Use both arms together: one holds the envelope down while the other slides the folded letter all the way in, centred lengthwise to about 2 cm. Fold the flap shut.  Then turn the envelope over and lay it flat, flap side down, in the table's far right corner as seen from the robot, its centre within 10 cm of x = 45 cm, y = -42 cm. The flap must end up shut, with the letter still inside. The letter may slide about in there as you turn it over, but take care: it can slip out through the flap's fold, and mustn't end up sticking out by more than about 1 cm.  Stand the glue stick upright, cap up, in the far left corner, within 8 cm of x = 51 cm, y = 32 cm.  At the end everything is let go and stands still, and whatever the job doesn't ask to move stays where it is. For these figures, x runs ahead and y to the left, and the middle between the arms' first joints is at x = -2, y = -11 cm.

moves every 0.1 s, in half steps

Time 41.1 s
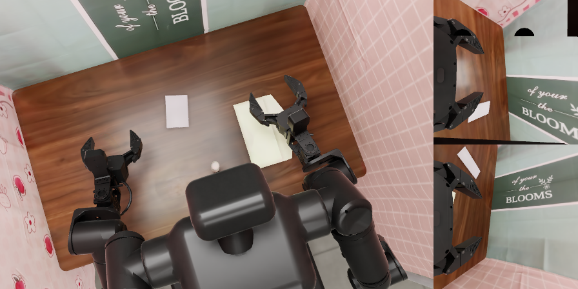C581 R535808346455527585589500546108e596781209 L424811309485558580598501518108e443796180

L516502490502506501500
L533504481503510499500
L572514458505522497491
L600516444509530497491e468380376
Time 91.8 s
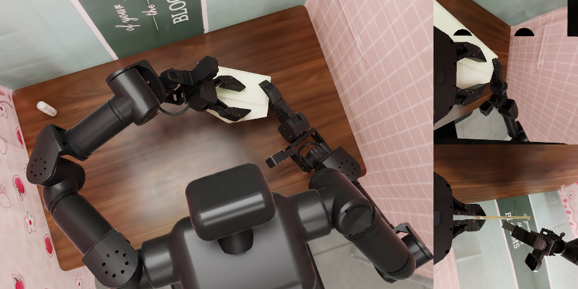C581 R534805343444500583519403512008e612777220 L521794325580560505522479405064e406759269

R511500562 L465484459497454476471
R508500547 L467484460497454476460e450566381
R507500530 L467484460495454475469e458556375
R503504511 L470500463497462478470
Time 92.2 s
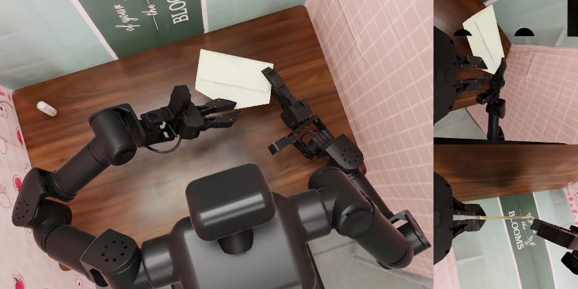C581 R535805351444499583518402512008e613780227 L513792318583546532548471417019e395771246

R501504504 L471520466497470484482
R498504499 L478554472497484491486
R499504497 L481578481499494496494
R499504497 L489572507
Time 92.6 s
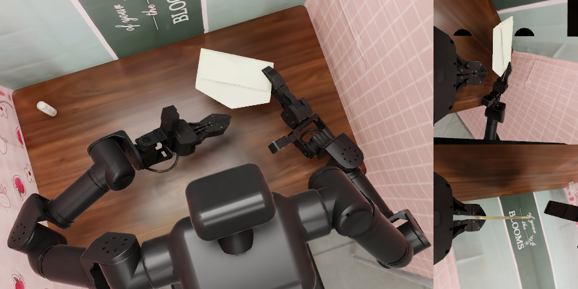C581 R535805352444499583518402512008e613780227 L509802314581541541555468423000e393774232

R499504497 L497550530
L504508547
L507484551
L508456540e518510535
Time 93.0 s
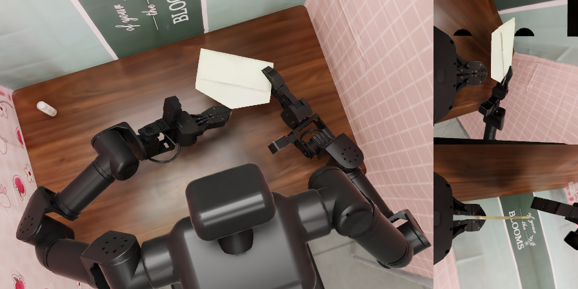C581 R535805352444500583518402512008e613780227 L510804322581542540555466424000e396777237

L509440530e515504532
L511434531
L512438535
L509454549
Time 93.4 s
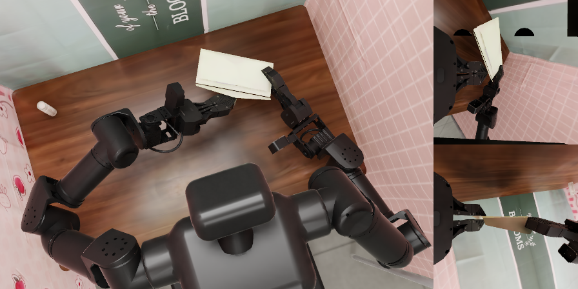C581 R535805351444500583518402512008e613780227 L513794326582542540555466424000e399777244

L508468561
L506488565
L506502567
L503522562
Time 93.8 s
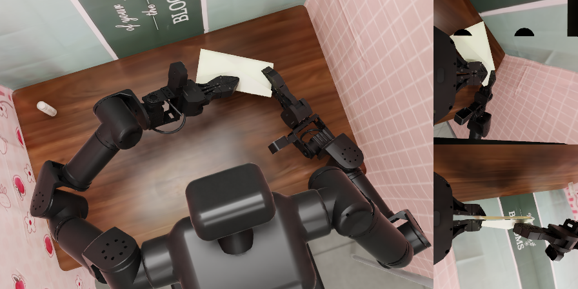C581 R535805351444500583518402512008e613780227 L515791340582541540555467423000e404777254

L501530557
L498530533
L496524513e511514497
L495516503e506512494
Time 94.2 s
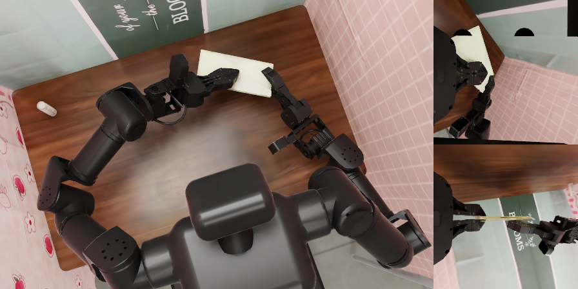C581 R535806351444501583518402513008e613780227 L515796346582541541555467423000e407778256

R499496502 L496510501
R499494502 L496508501
R499494502 L496508501
R499494502 L496508501
R499494502 L496508501
R499496502 L496508501
R499496502 L496508501
L496506501
L497506501
L497506501
L497504501
L498504499
L498504499
L498504499
L498504499
L498504499
L498504499
L498506499
L497480501501496503514
L498454506501494503506
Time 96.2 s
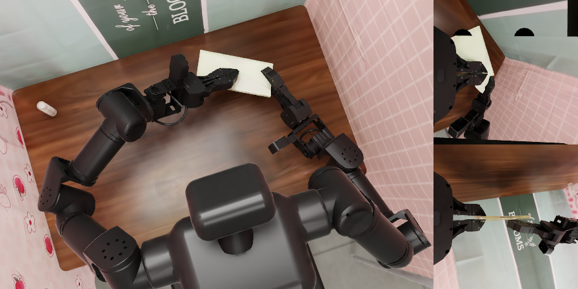C581 R535805351444500583518402512008e613780227 L514795346580542542557467425004e407779254

L460452500515476505519
R503506499 L426456495529460507515
R501512498 L411468476534452507534
R501510498 L405468474536448507527e471524375
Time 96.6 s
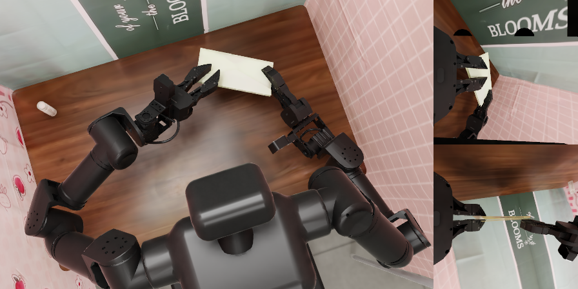C581 R535804352444499583519402511008e612781227 L496790346558537573581487443031e400780240

R501512498489502507493 L409472469534450507538e483520383
R501512498480504517493 L414472473532452504526
R499514497459510535493 L442480477523468501523
R496516499442514549493 L470486482513482498512
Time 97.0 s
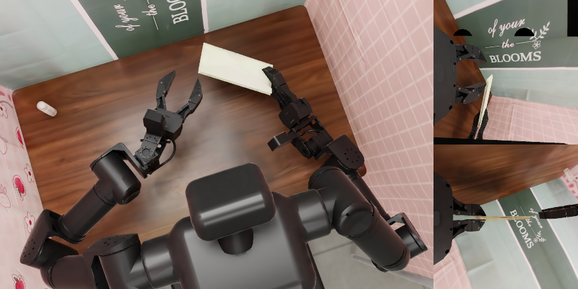C581 R536807352448508585537413532008e610781224 L479787342530523592595501469065e397782222

R493514496436514557493 L487484494507492498507
R495514496434516563493 L503486497
R494512498435518565493e472508483 L506484500
R496510501437518566493e480512496 L504482499
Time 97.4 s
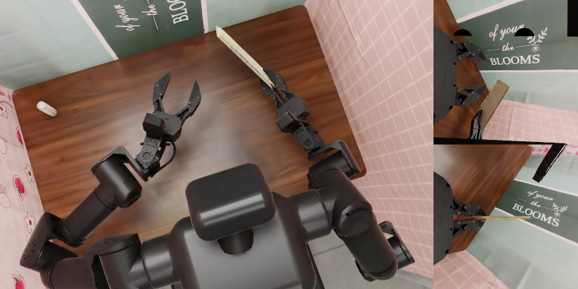C581 R535811352451525583571456555008e603783218 L478788341528523593596501471070e397782220

R490510499441516567493 L504482499
R494506504445520568493 L504486501
R498506508450524572493e446528499 L502492501
R501496509475516540493e491508508 L502496501e505506497
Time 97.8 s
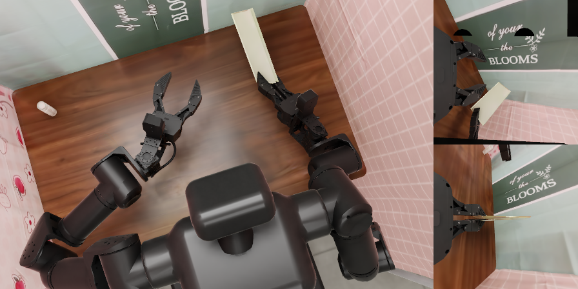C581 R533814351446533577584525549008e593788218 L478786341529521593596500471070e397782220

R506510506473518540493
R500508500479512533493e489506501 Le503504499
R506502506495506509493e523494507 Le502502501
R504502501e536490512 Le502502501
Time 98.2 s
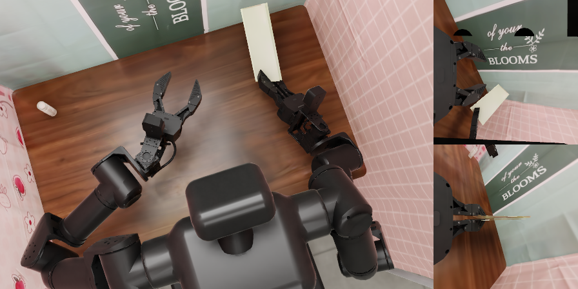C581 R534815352446532578582542540008e593789218 L478785342529521593596500471070e398783220

R497514497479514533493
R497514497479514533493e489502494 Le500502500
R503508503494506511493e519494506 Le500500500
R500510500481514534493
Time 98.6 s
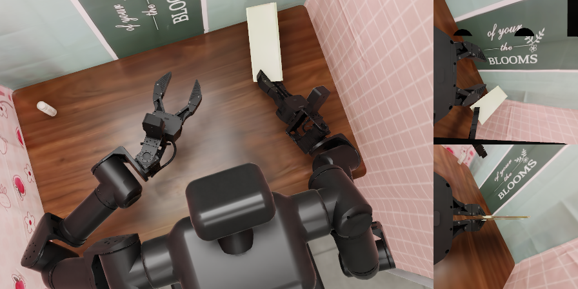C581 R533816352446530578574561528008e593789219 L478785341529521593596500471070e398783220

R499516497479514533493e493500496 Le500500500
R504508501495506509493e522494505 Le500500500
R500510500481514532493
R497516497479514533493e495500496 Le500500500
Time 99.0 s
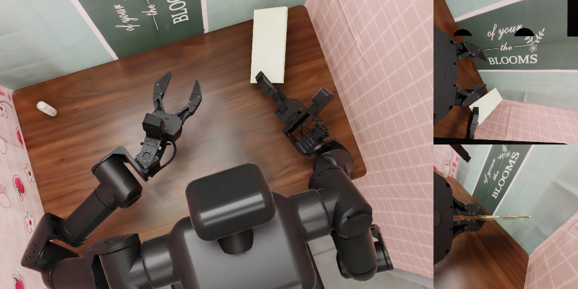C581 R533818352447529580561578513008e592789218 L478785342529521593596500471070e398783220

R501516503475520545493e485502493
R498510499481514534493e501498498 Le500500500
R501520498475518538493
R498510499482514530493e501498498 Le500500500
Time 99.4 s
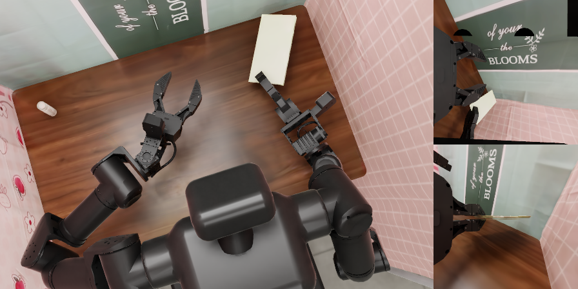C581 R533820352449527582537593493008e590789217 L478785342529521593596500471070e398783220

R502508501495506509493e522494505 Le500500500
R497510497485512529493
R497516497476516541493
R498516499482514530493e504498501
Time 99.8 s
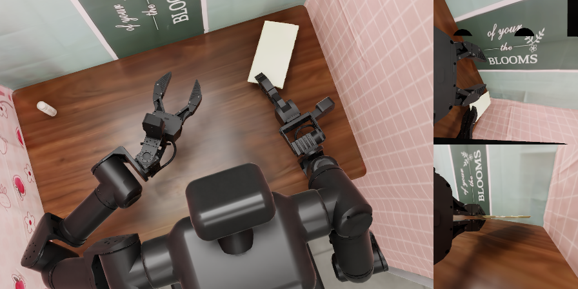C581 R533822353451526583516597480008e589789216 L478785342529521593596500471070e398783220

R501504503491508514493e521496507
R495506496
R499502497
hold
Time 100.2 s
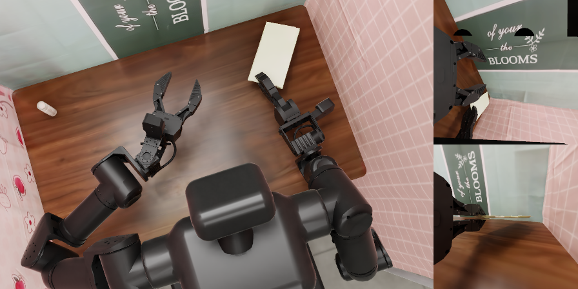C581 R533822353452526584512597477008e591789217 L478785342529521593596500471070e398783220

hold
R501510498
R501518498
R500524500e532494517
R500522500e543492522
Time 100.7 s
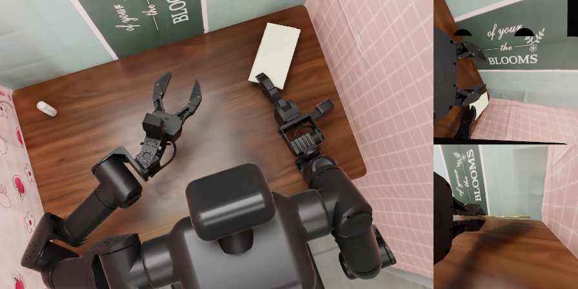C581 R534825353452526584512597477008e594788219 L478785342529521593596500471070e398783220

R495524496
R497526497
R497516501500500500514e527496519
R496506505503500499509e536494526
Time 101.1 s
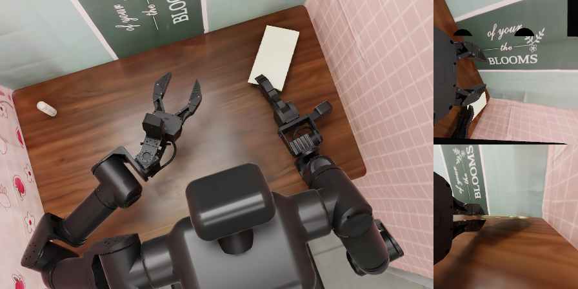C581 R533828353452526584512597477012e599788222 L478785342529521593596500471070e398783220

R493504502501498498519
R496506501496498499514
R500508500493500496517
R503504499491500495511
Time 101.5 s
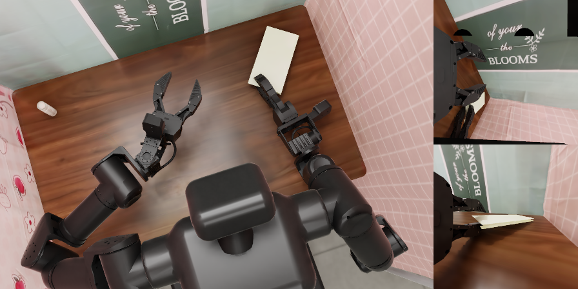C581 R533831352452531582515595473032e602787224 L478785342529521593596500471070e398783220

R504502495489500494510e525492514
R507504492486500491505e529490515
R502506486486498491500
R503504484488500492500
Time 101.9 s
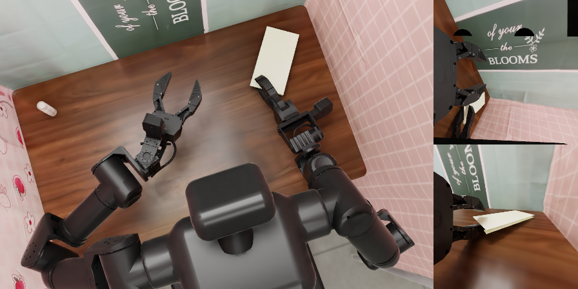C581 R534832350454541579520591464038e605786226 L478785342529521593596500471070e398783220

R507504483488500492500
R507502483487500494500
R511502487489500494500
R511500487493500496500
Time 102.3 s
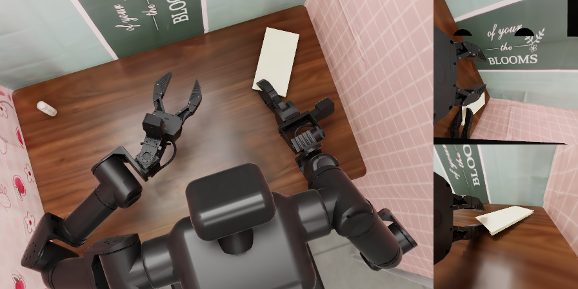C581 R536833347457550575525587456038e606785225 L478785342529521593596500471070e398783220

R511500485493500496500
R512500483493500496500
R514496477
R517494472496500499500
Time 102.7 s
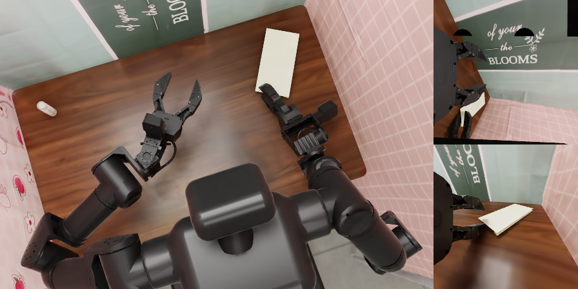C581 R538832344458554573527584453038e608782224 L478785342529521593596500471070e398783220

R521488469
R520482471
R518476470
R515470471
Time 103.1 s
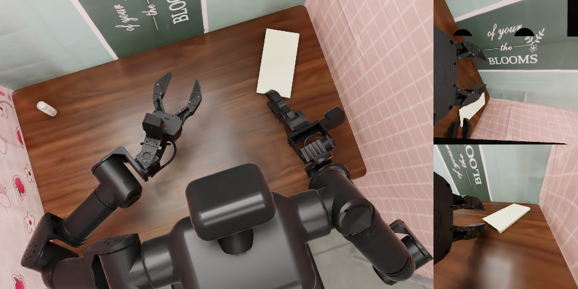C581 R542828337458555572527584452038e611775218 L478785342529521593596500471070e398783220

R515466473
R514466475
R509480484
R504494495
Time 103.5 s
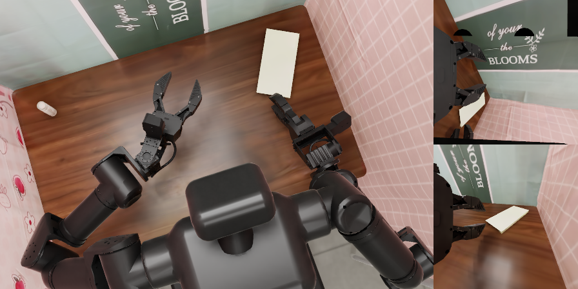C581 R544823333458555572527584452038e613770214 L478785342529521593596500471070e398783220

hold
hold
hold
hold
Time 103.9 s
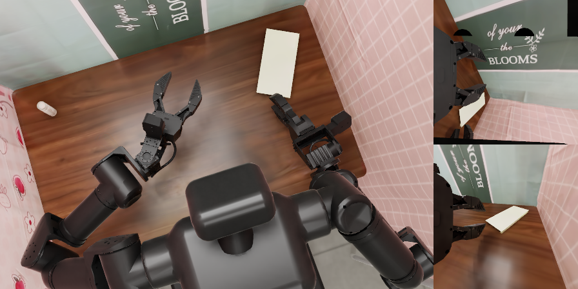C581 R544823333458555572527584452038e613770214 L478785342529521593596500471070e398783220

hold
hold
hold
hold
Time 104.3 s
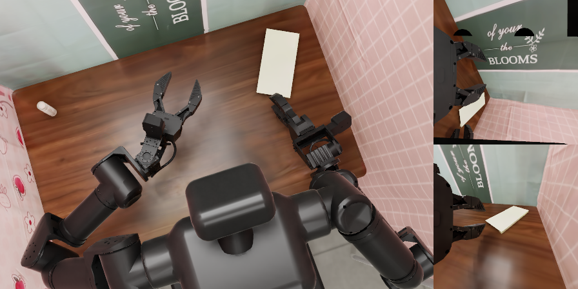C581 R544823333458555572527584452038e613770214 L478785342529521593596500471070e398783220

hold
hold
hold
hold
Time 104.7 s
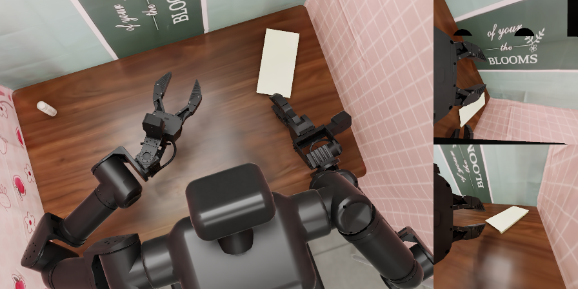C581 R544823333458555572527584452038e613770214 L478785342529521593596500471070e398783220

done
